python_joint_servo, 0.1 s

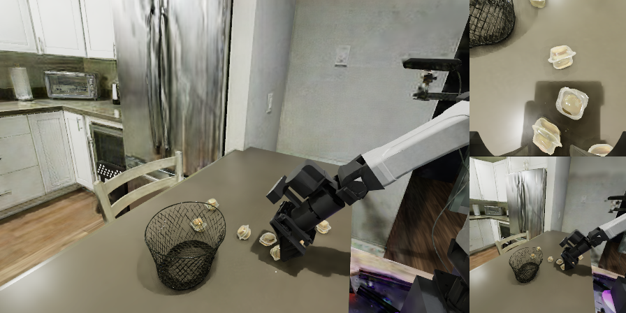R joints 11 96 53 -12 6 8, 366 56 28, 57 -1 -82, 0 -100 1, 52. Camera 295 545 444, 41 -84 -35, -89 -46 7
arm.servo_j([0.184, 1.683, 0.927, -0.216, 0.110, 0.144])
arm.gripper.move(0.052)

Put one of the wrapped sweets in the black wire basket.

arm.servo_j([0.176, 1.717, 0.924, -0.143, 0.104, 0.138])
